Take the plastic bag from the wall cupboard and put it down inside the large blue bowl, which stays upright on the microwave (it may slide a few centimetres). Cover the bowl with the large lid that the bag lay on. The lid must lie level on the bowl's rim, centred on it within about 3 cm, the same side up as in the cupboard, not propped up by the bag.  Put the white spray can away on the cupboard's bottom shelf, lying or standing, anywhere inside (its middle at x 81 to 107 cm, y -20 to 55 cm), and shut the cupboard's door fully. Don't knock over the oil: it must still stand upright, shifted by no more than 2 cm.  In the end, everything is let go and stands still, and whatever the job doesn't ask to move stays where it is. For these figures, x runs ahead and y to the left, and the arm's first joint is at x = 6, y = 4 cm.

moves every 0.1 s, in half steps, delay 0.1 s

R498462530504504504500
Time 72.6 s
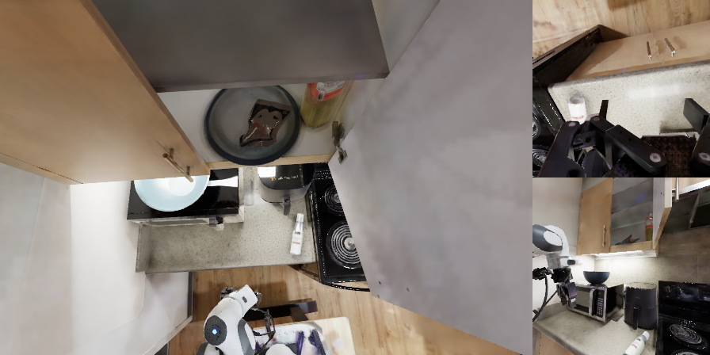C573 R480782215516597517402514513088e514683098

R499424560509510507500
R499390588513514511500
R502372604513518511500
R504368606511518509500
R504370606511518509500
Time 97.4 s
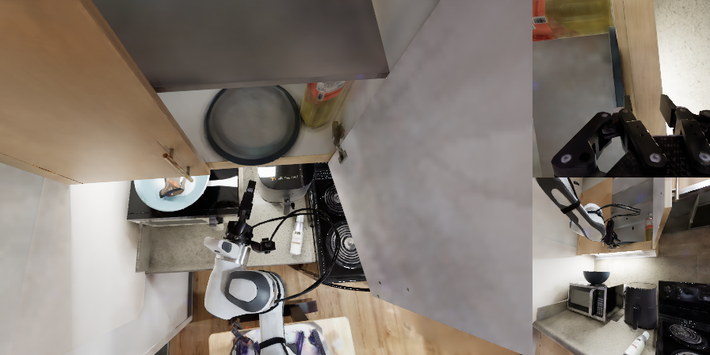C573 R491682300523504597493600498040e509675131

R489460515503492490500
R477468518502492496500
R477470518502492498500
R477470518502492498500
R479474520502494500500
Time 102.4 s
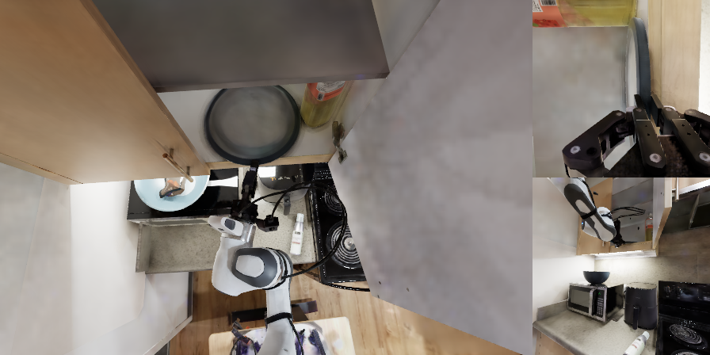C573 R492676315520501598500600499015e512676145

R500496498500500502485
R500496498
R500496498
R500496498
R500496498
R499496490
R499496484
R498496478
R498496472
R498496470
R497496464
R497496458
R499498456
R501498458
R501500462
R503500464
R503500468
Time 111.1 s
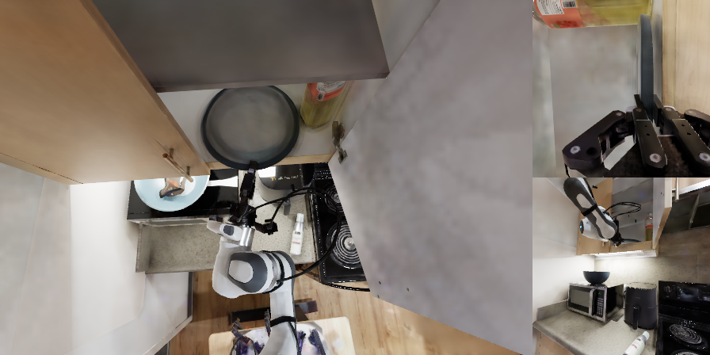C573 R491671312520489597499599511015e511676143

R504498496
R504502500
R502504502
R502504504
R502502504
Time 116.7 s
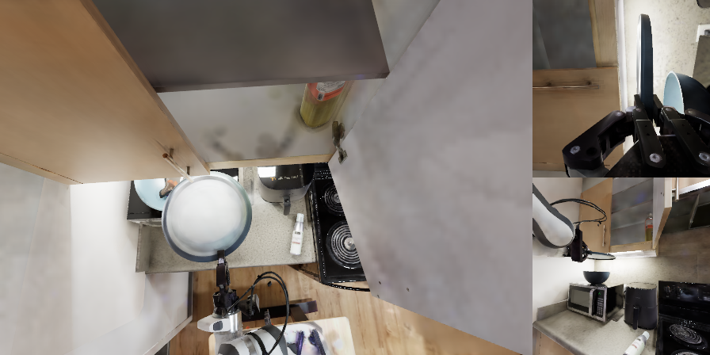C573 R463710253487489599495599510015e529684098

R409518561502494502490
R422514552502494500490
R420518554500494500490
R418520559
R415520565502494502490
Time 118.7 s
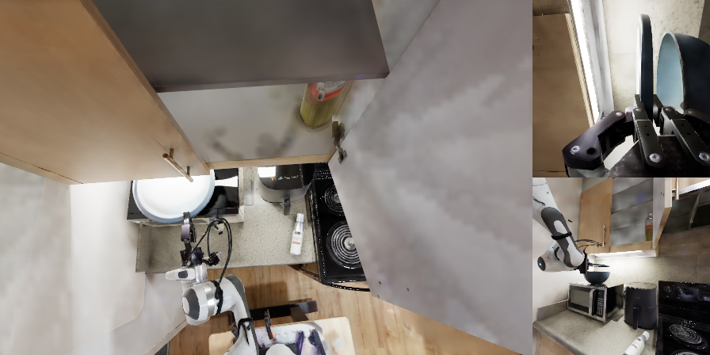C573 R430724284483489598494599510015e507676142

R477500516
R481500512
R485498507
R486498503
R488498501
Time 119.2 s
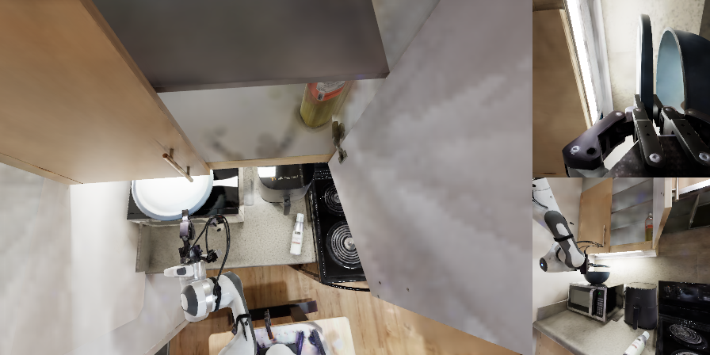C573 R428725287482489598493599510015e506677145

R488498501
R490498501
R492500501
R496500502
hold
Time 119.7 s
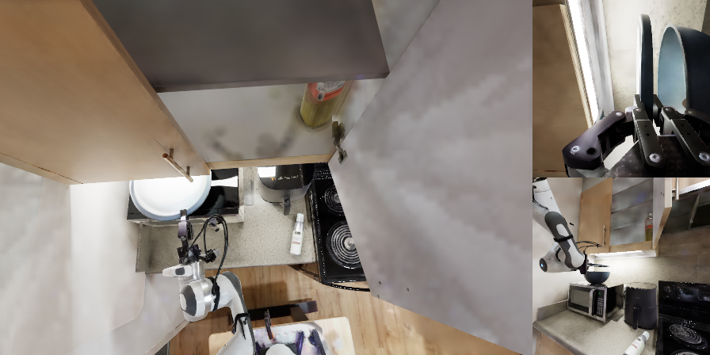C573 R426725287482488598493599511015e506677145

hold
hold
hold
hold
R502510502
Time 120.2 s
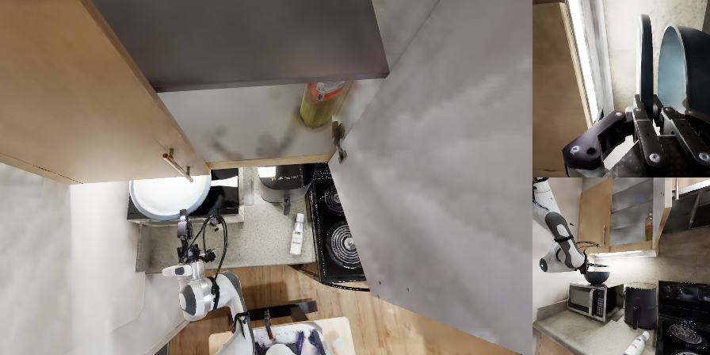C573 R426725287482488598494599511015e505677146

R500520504
R500530506
R498538506
R498540504
R496540504
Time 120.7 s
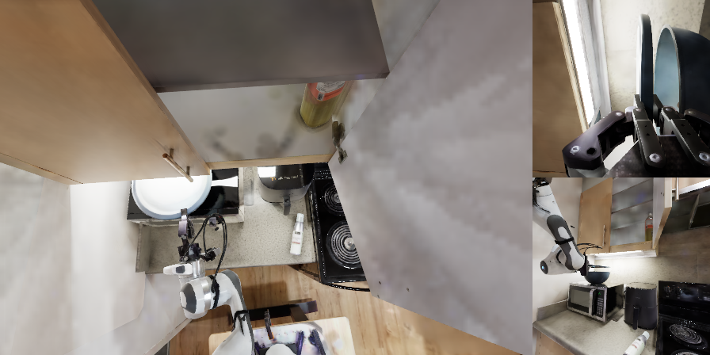C573 R426729288482489598496599511015e504678148

R496538502
R496538500
R496532500
R498528500
R498522500
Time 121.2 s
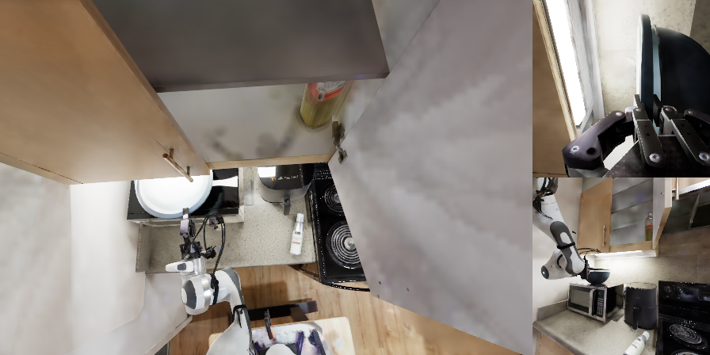C573 R426734290483489598497599511015e503679151

R498516500
R498510498
R498506498
R498504496
R498502496
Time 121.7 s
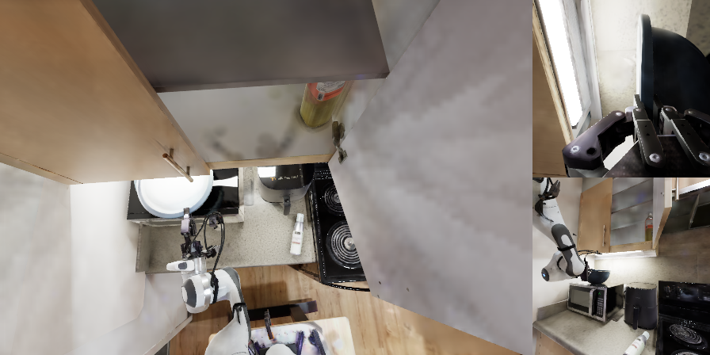C573 R425737290483489598497599511015e502679153

R498502496
hold
R500502498498500504517
R502502498498500502517
R502502498500500500516
R502516496496500498507
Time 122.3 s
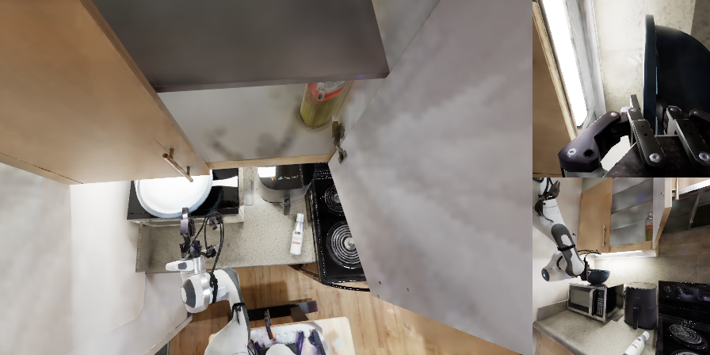C573 R425735290483486598494599513028e502679153

R504522496494500496500
R504522496494500496500
R504522496494500496500
R504522496494500496500
R504516496
R504510498
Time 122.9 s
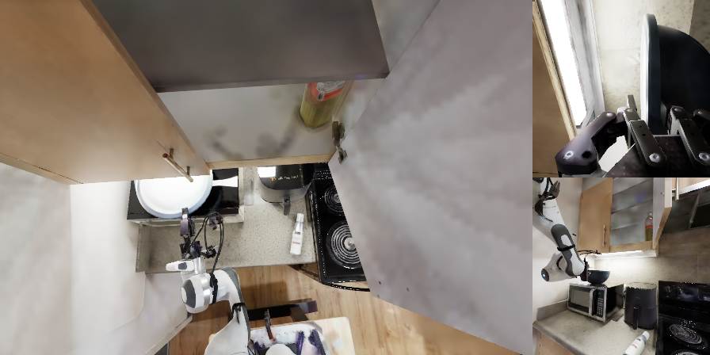C573 R425736290482487598494599512031e502679153

R504508500
R511504489
R516502477
R523498466
R527494460
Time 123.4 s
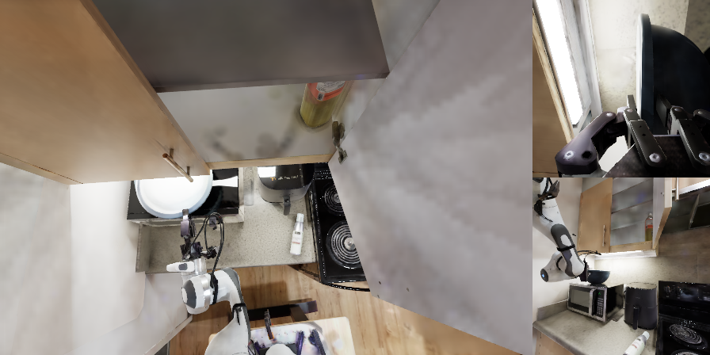C573 R425738288482489598495599510031e502679152

R528488454
R526486452
R521480460
R516474469
R507472485
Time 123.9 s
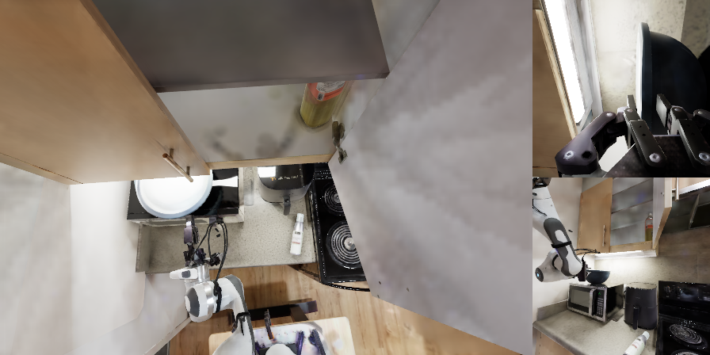C573 R429737283482489598496599510031e505677147

R498474500
R491482517
R486490527
R486492529
R483496535
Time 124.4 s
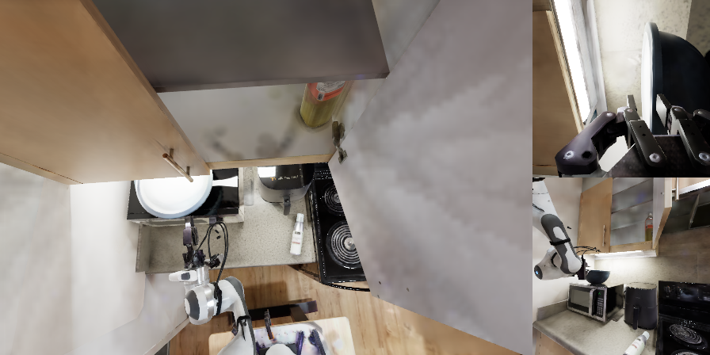C573 R429733282482489598495599511031e506677145

R483500537
R483502539
R485502537
R485502539
R485500539
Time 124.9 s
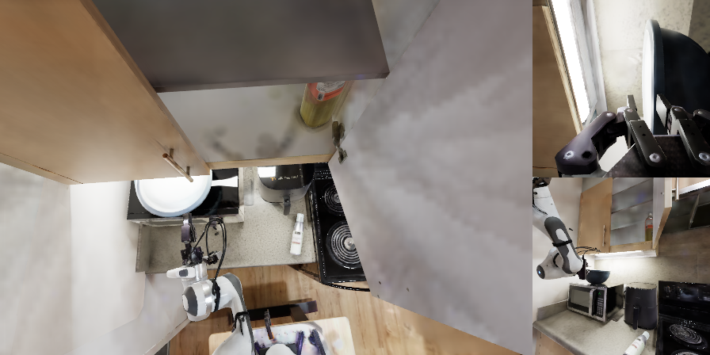C573 R427733285482489598494599511031e504677148

R485500539
R487500535
R490500531
R492500527
R494498525
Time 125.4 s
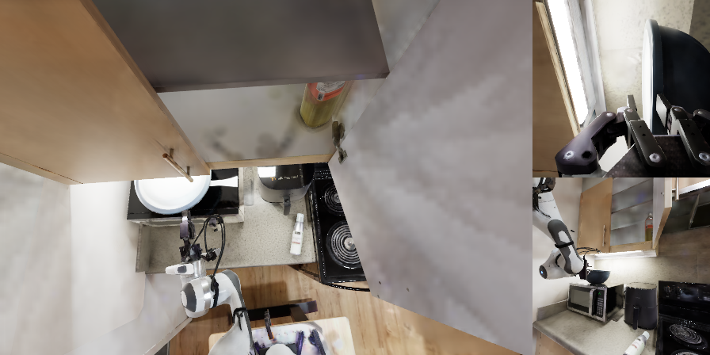C573 R426733287482489598494599510031e503678150

R494498523
R494498521
R495498518
R497500514
R497500508
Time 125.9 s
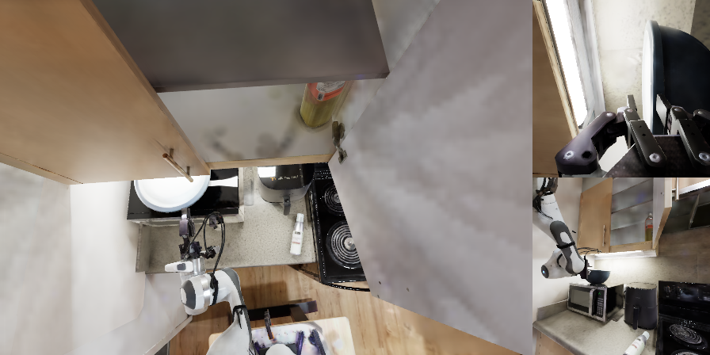C573 R425733290482489598495599510031e503679151

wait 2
R500500496
R502500494
R502500494
R502500494
R502500494
R502500496
R502500496
R502500496
R502500496
R502500496
R502500496
R504500496
R504500496
R504500496
R504498496
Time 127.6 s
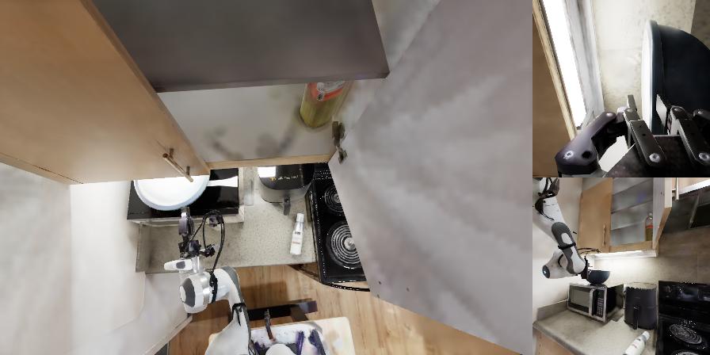C573 R425734291482489598495599510031e502679152

R504498498
R502496498
hold
hold
hold
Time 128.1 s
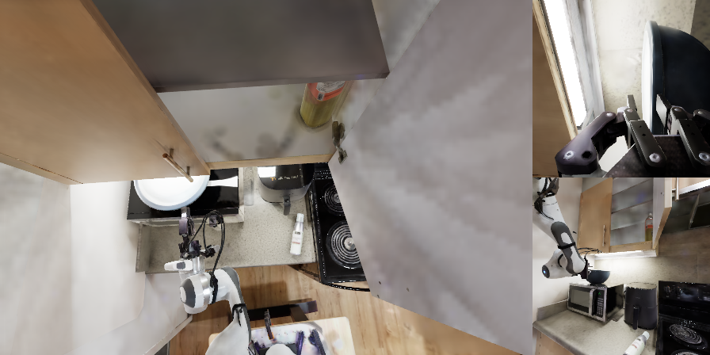C573 R425733290482489598495599510031e502679152

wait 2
R508514475500502502500
R516526449498504502500
R521532430
R538536425494512506505
R553540430491518509505
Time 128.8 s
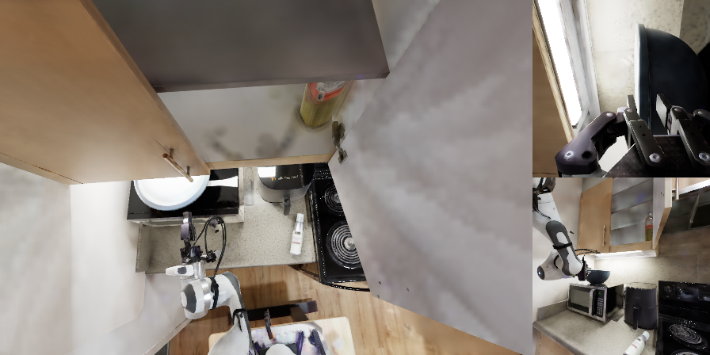C573 R427739284485493599495600506033e503678148

R568544446485528513508
R575544464481534514505
R581546480479538516508
R581546490477540516505
R580548494475540514509
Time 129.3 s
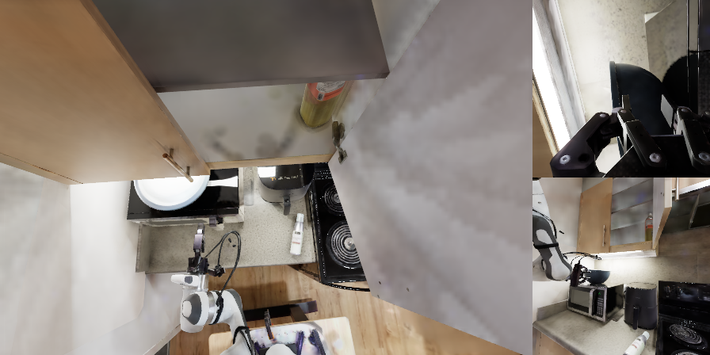C573 R439749277503507600485599494044e505677143

R582550498473540514505
R584550499473540514509
R586552501473540514505
R585554503471540514510
R583554505469540514505
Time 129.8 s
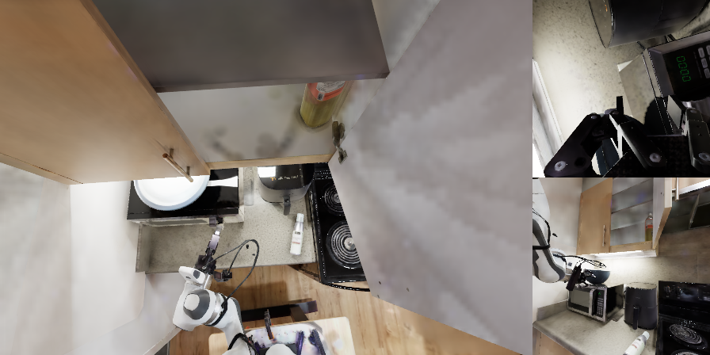C573 R455760275527527593471594481057e506677143

R581556508469540514509
R577556510469540514506
R573556514469540516511
R572560516467538517505
R572562520469538516509
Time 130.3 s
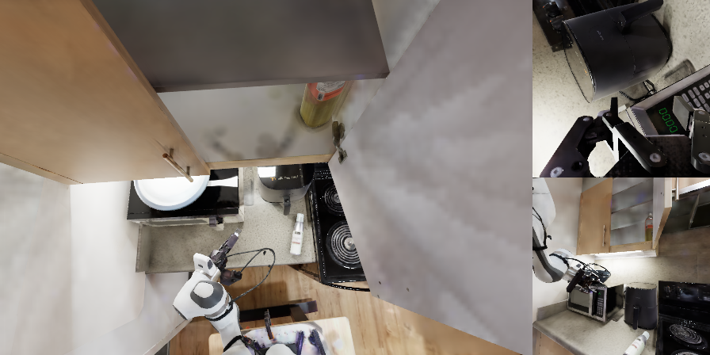C573 R473771272547550573453584473073e507677145

R572564522469538516505
R548548524479526512505
R548548524479526514500
R552552522479528516500
R542544523483524513500
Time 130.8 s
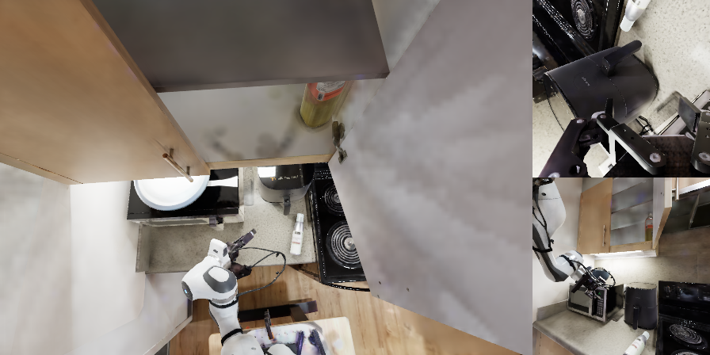C573 R484780271554564555440575472078e507678149

R552546526483526515500
R556552526483528519500
R546546524485522517500
R554550526485524517500
R560556525483528519500
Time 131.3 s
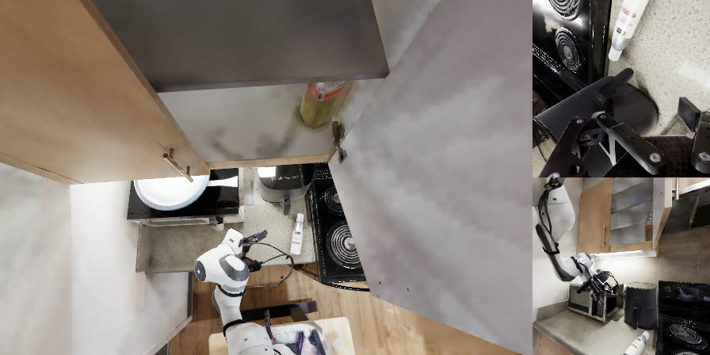C573 R496788271554576536426564478078e508679155

R548548524485524517500
R554552526483524517500
R560556525483528519500
R548548526485522517500
R556552528485524517500
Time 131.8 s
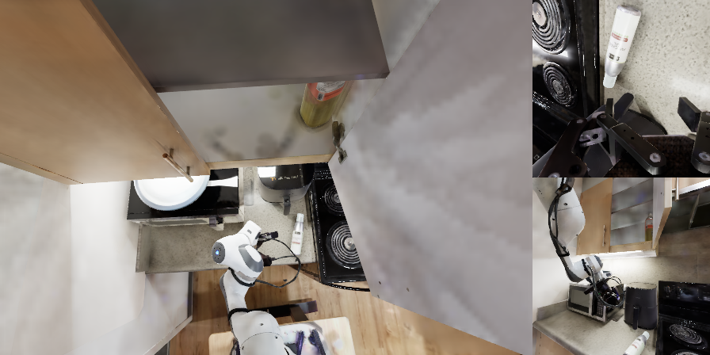C573 R506795270550584520416553487078e509680160

R562558527483528519500
R550550524487524515500
R558554525485526517500
R564558525483528519500
R552552524485522515500
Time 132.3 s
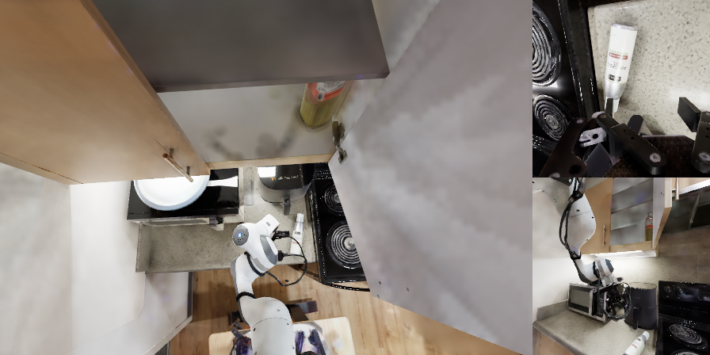C573 R516803271541591505409541498078e511683166

R560552523483524515500
R556552522483524515500
R554550518483524515500
R543538517487516509500
R537534515487514507500
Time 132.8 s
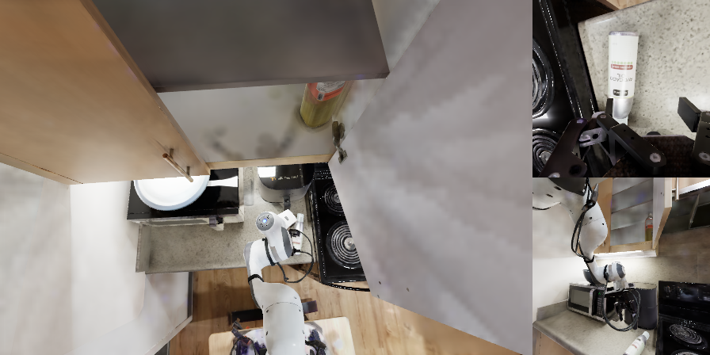C573 R526811272529595492405530511078e514686174

R531530512486512505500
R529528510486512505500
R529526510486510505500
R527524508488508503500
R525522508488508503500
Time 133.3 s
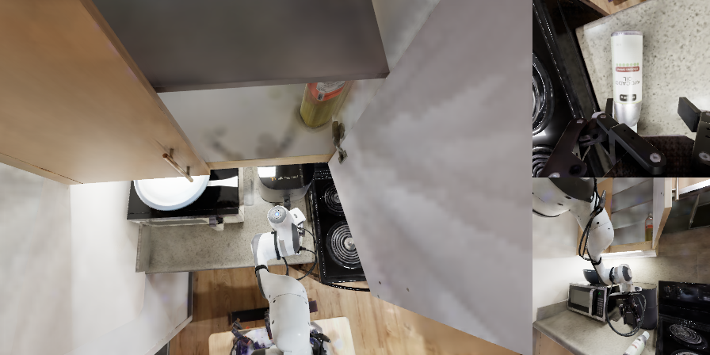C573 R531815273523596486405526518078e516689178

R523522506488506503500
R523522506488506503500
R523520506488506503500
R519516507490504501500
R515514507492502501500
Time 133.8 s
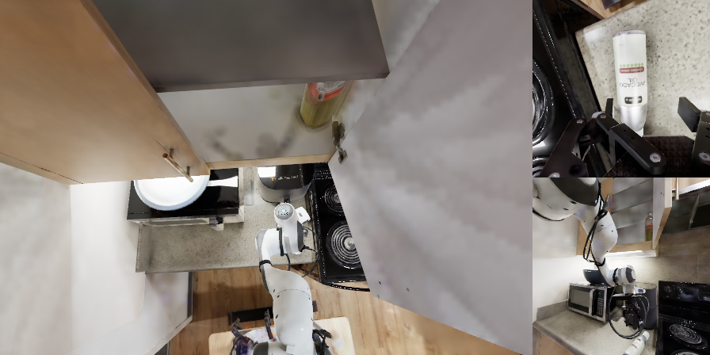C573 R534817273520596483405523522078e518691181

R508512505492500499500
R506510504492500499500
R506510504492498499500
R506510504492498499500
R506510506
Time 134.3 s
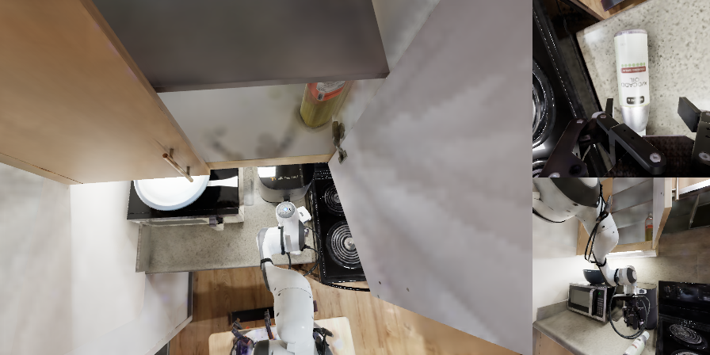C573 R535817273520596481405523522078e518692182

R504508506
R504504504
hold
hold
R498496498
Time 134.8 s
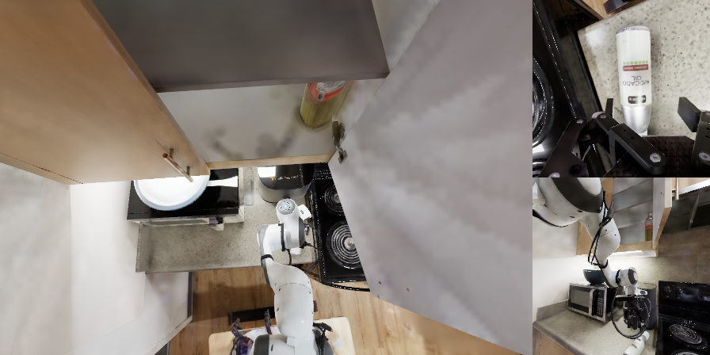C573 R536819274520596479405524521078e518694184

R498496496
R498496496
R498496496
R500496496
R500496496
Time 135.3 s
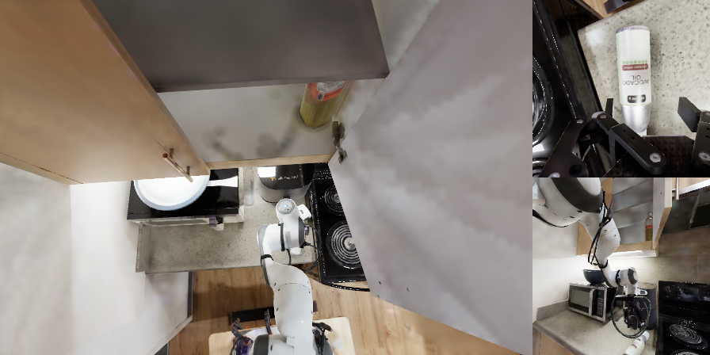C573 R536818274520596479405524520078e518694184

R500498496
R500498496
R500498496
R500498496
R500498496
R500498494
R500500494
R500500496
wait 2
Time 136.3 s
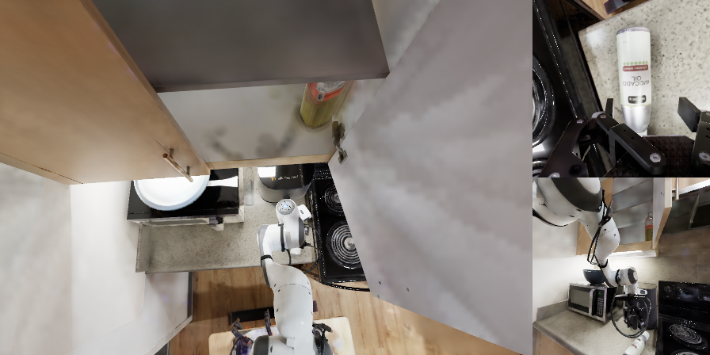C573 R535818274520596479405524520078e518693184

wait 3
R502512498
R506522494
R507532491502498500500
R512540495
R512544499
R514546501504496500500
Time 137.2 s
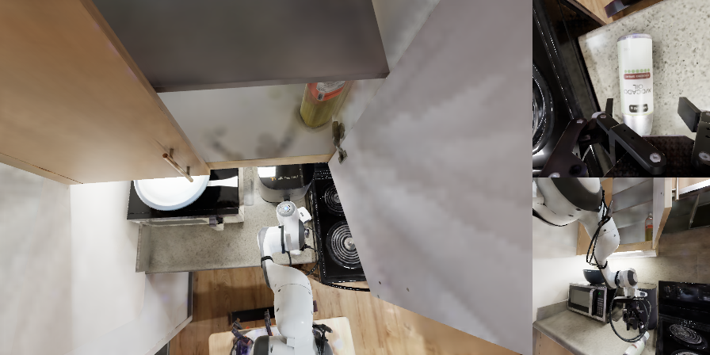C573 R536821270520595478405524520078e518693184

R514548503504494500500
R516550505504494500500
R519550507504492500500
R521550506504492500500
R521550506504492498500
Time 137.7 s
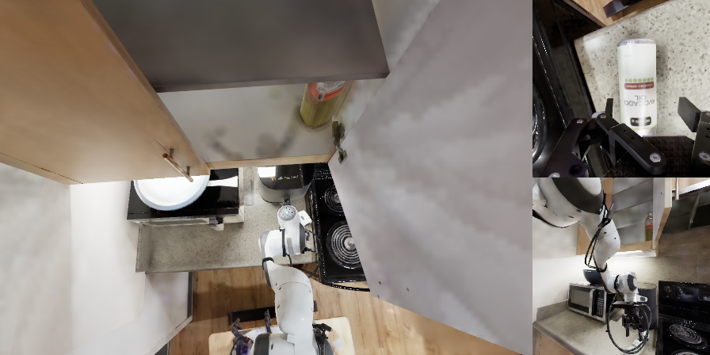C573 R537827268519596478405524520078e518694185

R521548506504492498500
R519540511504492498500
R517536511504492498500
R517532513504492498500
R517532513504492498500
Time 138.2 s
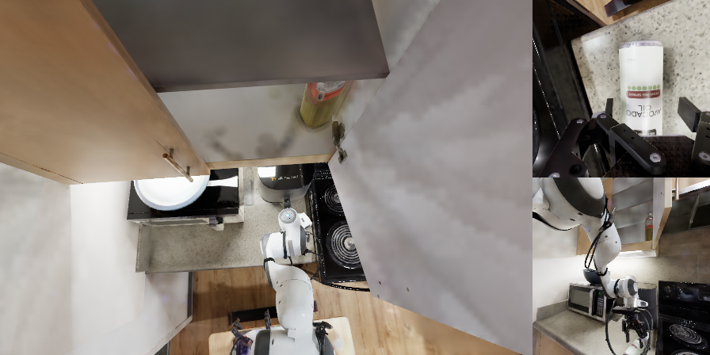C573 R538832266520596478405524518078e519696186

R515528513504494500500
R515530513504494500500
R517530513504494500500
R515528515504494500500
R513524515504494498500
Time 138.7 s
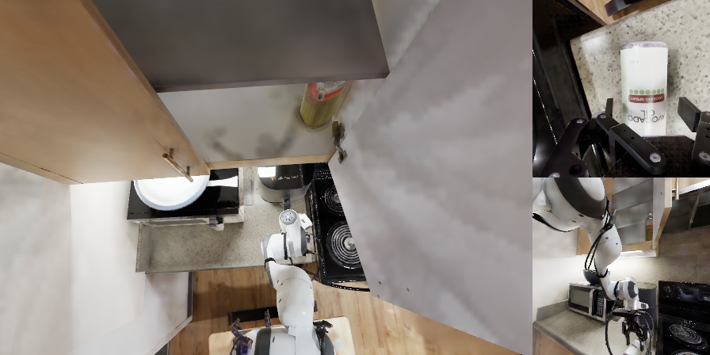C573 R539835266520596478404524518078e519696187

R511520517504494498500
R511518517504494498500
R509516517504494498500
R509516517504494498500
R509514513504496500460
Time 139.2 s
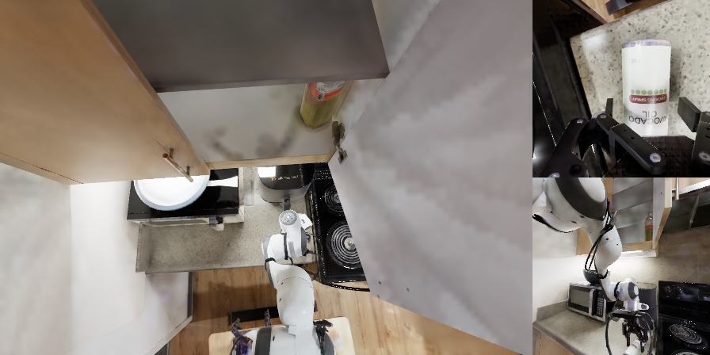C573 R540836266521596479404524516078e519697188

R507512511502498500460
R505506508502500500460
R500500506500500500460
R496498506500500500460
R496498506500500500460
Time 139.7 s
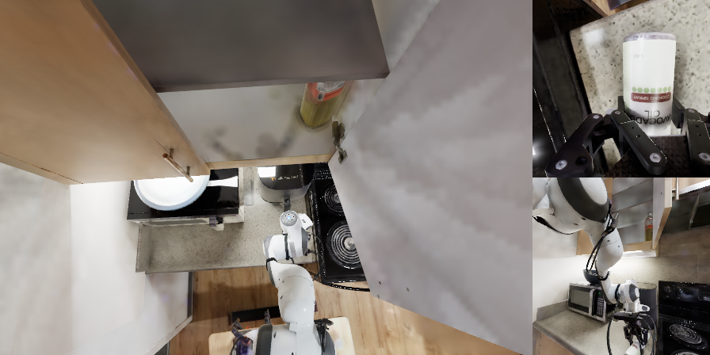C573 R541838267521596481404524516054e520698189

R498498504500500500460
hold
hold
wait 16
R494458500
R490418499502500500490
